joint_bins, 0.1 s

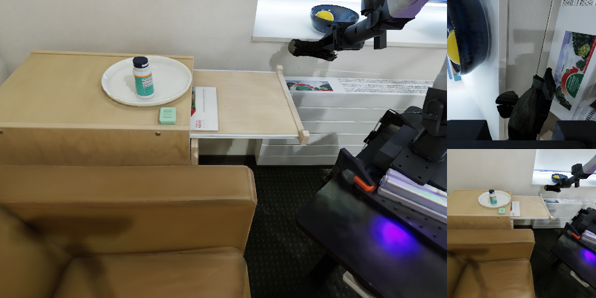R joints -37 115 56 19 -6 86, 430 -248 207, 67 -38 -63, -54 33 -77, 22. Camera 18 627 598, 48 -51 -72, -68 -73 7

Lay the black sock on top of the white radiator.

123 135 130 133 124 125 53
